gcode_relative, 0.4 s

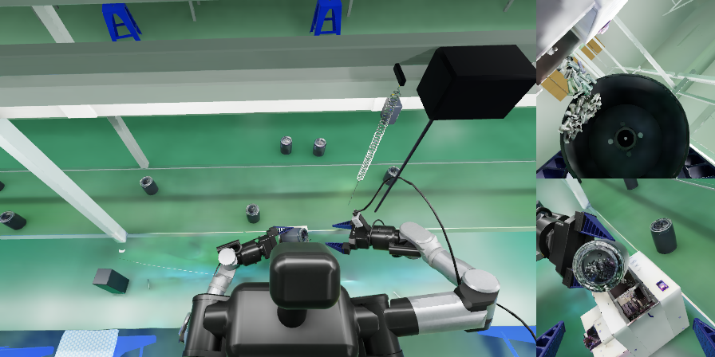R 337 -185 269, 29 88 -38, 84 -42 -34, 102. L 349 -43 224, 37 -93 -1, 71 28 65, 69. Camera -107 36 1345, 55 2 -83, 0 -100 -3

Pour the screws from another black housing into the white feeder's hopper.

T1 G91 G1 X0.0 Y0.0 Z0.0 A0.0 B0.0 C0.0 S102.8
T2 G91 G1 X3.2 Y8.2 Z1.8 A-7.3 B6.2 C-0.8 S46.1
